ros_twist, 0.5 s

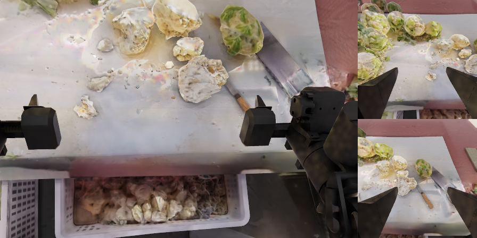R 351 -230 296, 79 0 -61, 0 -100 1, 86. L 353 230 292, 78 -1 -62, 0 -100 1, 86. Camera 204 31 779, 23 -15 -96, -5 -99 14

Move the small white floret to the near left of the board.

right_twist: {linear: {x: 0.000, y: 0.000, z: -0.001}, angular: {x: 0.00, y: 0.00, z: 0.00}}
right_gripper: {position: 0.086}
left_twist: {linear: {x: 0.044, y: -0.027, z: -0.058}, angular: {x: -0.18, y: 0.29, z: 0.11}}
left_gripper: {position: 0.086}
